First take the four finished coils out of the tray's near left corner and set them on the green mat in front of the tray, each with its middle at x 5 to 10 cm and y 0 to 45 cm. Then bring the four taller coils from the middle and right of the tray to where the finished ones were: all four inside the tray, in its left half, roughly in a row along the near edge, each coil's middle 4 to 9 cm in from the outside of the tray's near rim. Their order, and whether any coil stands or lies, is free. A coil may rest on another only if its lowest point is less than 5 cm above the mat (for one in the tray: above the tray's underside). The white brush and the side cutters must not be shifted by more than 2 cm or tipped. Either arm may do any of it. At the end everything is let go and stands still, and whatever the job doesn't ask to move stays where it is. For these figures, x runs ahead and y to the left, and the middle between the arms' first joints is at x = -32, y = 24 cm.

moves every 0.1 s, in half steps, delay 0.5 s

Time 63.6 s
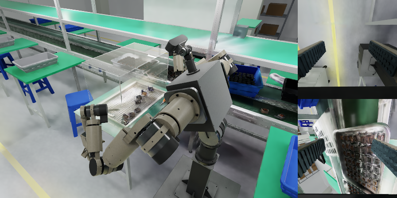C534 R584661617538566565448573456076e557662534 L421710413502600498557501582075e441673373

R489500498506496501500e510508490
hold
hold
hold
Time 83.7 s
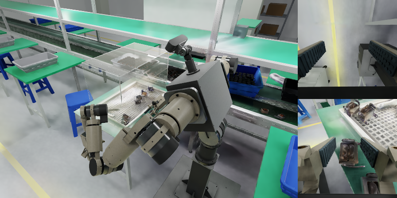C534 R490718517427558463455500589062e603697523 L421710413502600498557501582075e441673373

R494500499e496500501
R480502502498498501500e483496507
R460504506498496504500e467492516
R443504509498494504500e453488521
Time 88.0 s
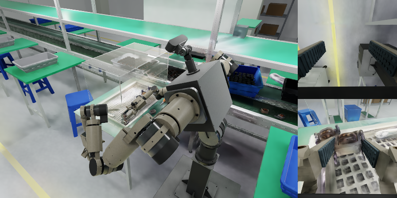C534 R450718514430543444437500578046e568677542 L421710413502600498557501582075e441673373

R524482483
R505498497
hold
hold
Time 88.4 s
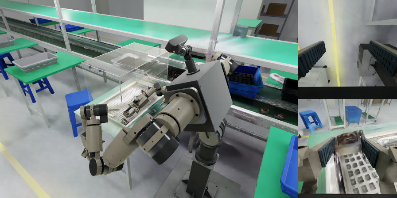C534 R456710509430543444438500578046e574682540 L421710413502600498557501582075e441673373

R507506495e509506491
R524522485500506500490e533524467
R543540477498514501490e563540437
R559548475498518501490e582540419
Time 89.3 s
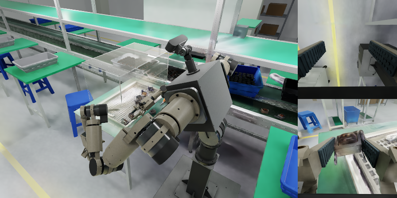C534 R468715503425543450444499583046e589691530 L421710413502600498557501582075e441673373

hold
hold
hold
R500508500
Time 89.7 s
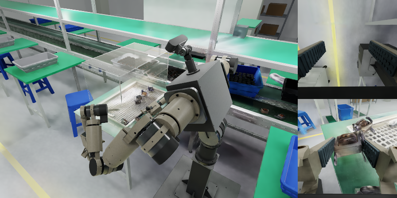C534 R476720502421544457452501588046e600694519 L421710413502600498557501582075e441673373

R500516500
R500516500
R500514500e505506521
R502512499e506506523
R502508499
R500502500502500499514
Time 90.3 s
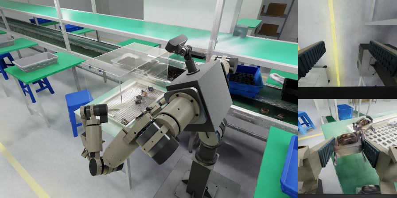C534 R476721502421543457452500588046e601695519 L421710413502600498557501582075e441673373

R500500500502500499511
R500498500500500500510
Re502504516
R500490500e502504516
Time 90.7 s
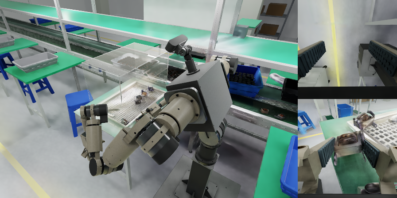C534 R476724502421544457452500588046e602695521 L421710413502600498557501582075e441673373

R500482500
R500472500
R500468500
R500476500500500500519
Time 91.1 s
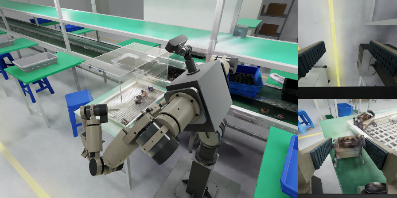C534 R476723502421544457452500588056e601695522 L421710413502600498557501582075e441673373

R500486500500500500519
R500494500500500500514
Re500502514
Re502502513
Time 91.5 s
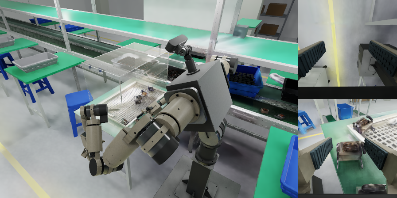C534 R476718502421544457452500588056e601695522 L421710413502600498557501582075e441673373

hold
hold
hold
R494500499e495500506
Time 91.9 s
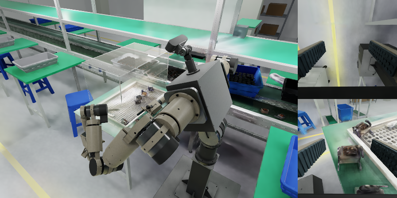C534 R476716502421544457452500588075e601695523 L421710413502600498557501582075e441673373

R483502497498496501500e482496513
R468504493500492503500e465490520
R455504493500490503500e450484526
R448502493498488501500e440478533
R442498495498488501500e432470536
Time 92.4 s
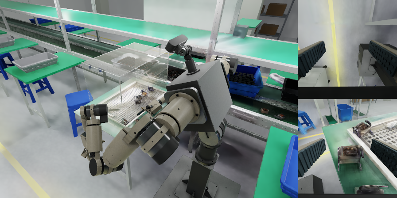C534 R476716502421544457452500588075e599695525 L421710413502600498557501582075e441673373

R442496497501488502500e431464537
R443496499500488500500e432460536
R447492501498490501500e437456533
R456490504501494502500e448458527
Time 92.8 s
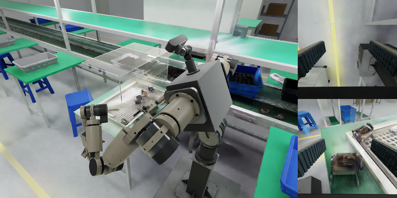C534 R467718500424543451446501584075e591692529 L421710413502600498557501582075e441673373

R465492506502494499500e457464523
R473492504e466468517
R485494503e483484510
R496498501e495496503
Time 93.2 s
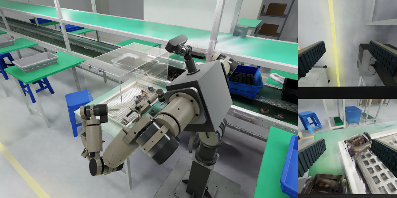C534 R454717500429542444438501579075e576683537 L421710413502600498557501582075e441673373

hold
hold
hold
hold
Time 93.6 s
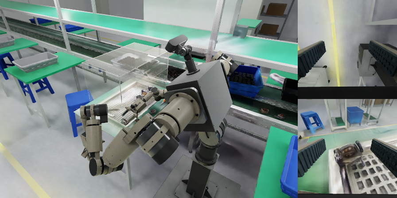C534 R450715500430542442436501577075e569678540 L421710413502600498557501582075e441673373

R498512501501492502500
R498522501501486502500
R498518501500492500500
R498516501500496500500
R500514500
R498508501
R500504500500500500460
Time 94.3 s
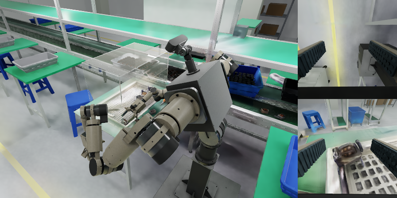C534 R449719500433542438432500573075e566675541 L421710413502600498557501582075e441673373

R500500500500500500460
R500502500500500500460
R500502500500500500460
R500500500500500500460
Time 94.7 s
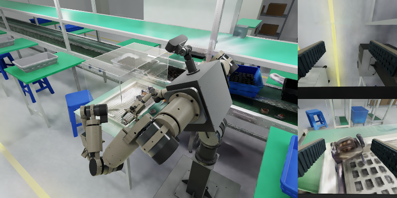C534 R449721500434542438431500572075e564672542 L421710413502600498557501582075e441673373

R500500500500500500460
R500500500500500500460
R500490500
R500480500
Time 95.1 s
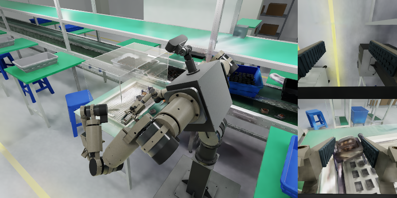C534 R449721500434542437431500572045e564672542 L421710413502600498557501582075e441673373

R511464492
R523452484
R537450473e544540517
R547448466e547538521
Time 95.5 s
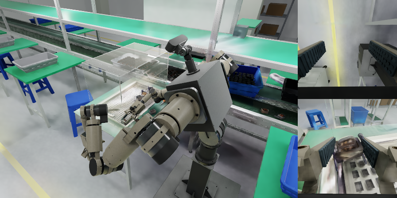C534 R449720500434542438431500572045e565673542 L421710413502600498557501582075e441673373

R557450459
R560450457
R535472477
R509494496
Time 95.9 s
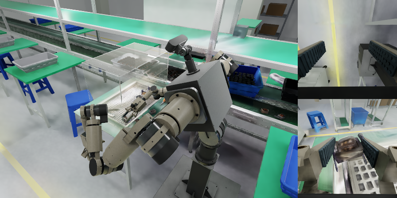C534 R454710497434542438431500573045e570678543 L421710413502600498557501582075e441673373

hold
hold
R498512497499504498490e506506491
R494540492500516497490e523518467
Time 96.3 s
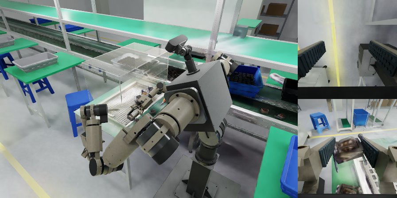C534 R464701490434542437431500572045e578684545 L421710413502600498557501582075e441673373

R494564485500530497490e541532441
R498568480499536498490e556534423
R506558481497536500490e558526419
R508538484498530501490e550518430
R507518490500518503490e532508455
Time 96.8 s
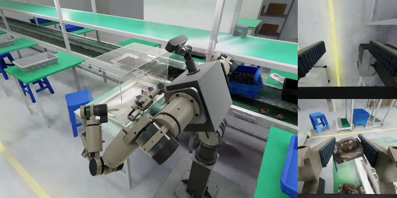C534 R463707489429543444438500579045e583687539 L421710413502600498557501582075e441673373

R504506495498506501490e513502483
hold
hold
hold
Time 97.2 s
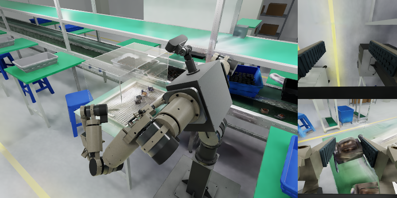C534 R463717486418543462458500591044e591692529 L421710413502600498557501582075e441673373

hold
R502506499
R502512499
R502516499
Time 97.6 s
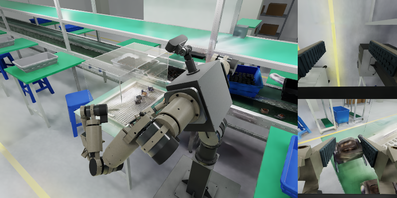C534 R464718486417542464460500592044e594692525 L421710413502600498557501582075e441673373

R500514500
R500510500
R500508500e497500517
R500504500502500499514e496500518
R500500500502500499512
R500498500500500500511
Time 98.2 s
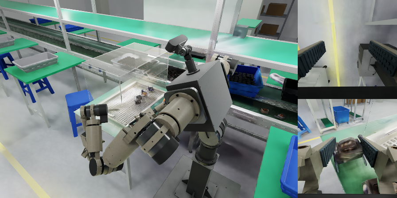C534 R464721486417542464460501592044e594693526 L421710413502600498557501582075e441673373

hold
R500490500
R500480500
R508472504
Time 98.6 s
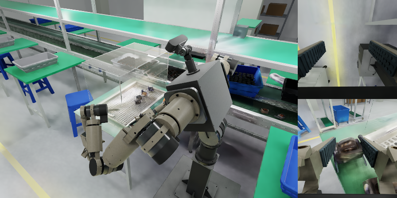C534 R464722486417543464460500592053e593693527 L421710413502600498557501582075e441673373

R517468507
R513478505500500500510e510506510
R505488504500500500510e502502513
R501494502500500500507
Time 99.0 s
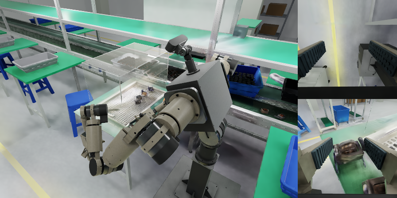C534 R464719486417543464460500592055e594693527 L421710413502600498557501582075e441673373

hold
hold
hold
R497498512500502500500e500500503
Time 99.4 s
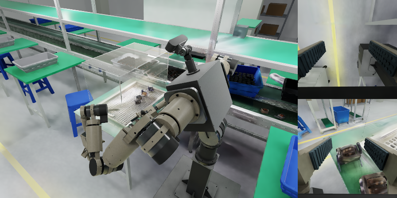C534 R466715487417543464460500592063e595693527 L421710413502600498557501582075e441673373

R485492545498508501500e498500501
R471482587498518501500e494498499
R466478628498526501500e490498497
R469476663498534501500e488498497
R478478690499538498500e486496498
R496482707499542498500e483496497
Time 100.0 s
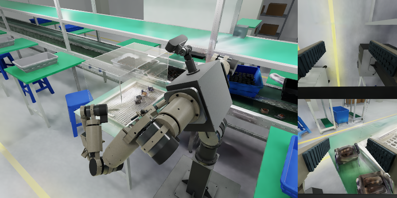C534 R465713491416542466462501593064e594693528 L421710413502600498557501582075e441673373

R516488719500544497500e486496498
R538498719498544494500e486496500
R558502709498544494500e487498502
R573506689500542493500e490498503
